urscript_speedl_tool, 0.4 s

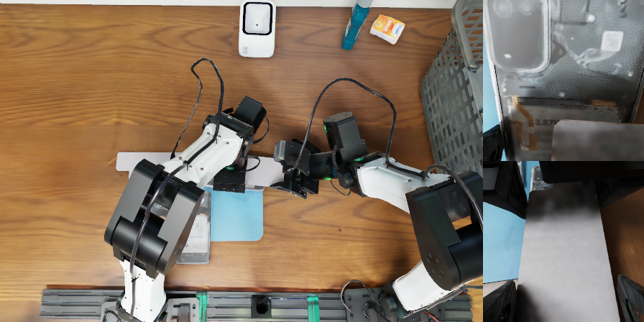R 78 871 256, -80 60 9, 12 1 99, 68. L -24 903 264, -1 100 0, 9 0 100, 76. Camera 919, 0 95 31, 100 0 0

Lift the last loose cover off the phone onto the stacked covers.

speedl(in_tool([-0.052, 0.005, -0.127, -0.02, -0.05, 0.12]), a=5) # right
rq_move(106) # right
speedl(in_tool([-0.001, 0.001, 0.000, 0.00, 0.00, 0.00]), a=5) # left
rq_move(93) # left
